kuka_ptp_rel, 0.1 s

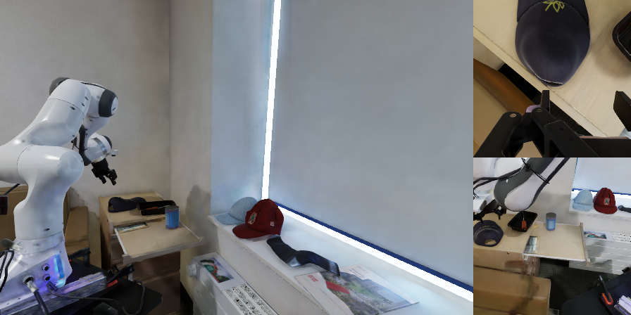R joints 19 37 24 -100 -57 150 -107, 585 475 192, 48 9 -87, 14 -99 -2, 65. Camera -386 -816 546, 89 44 -13, 45 -89 3

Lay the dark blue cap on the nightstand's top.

END
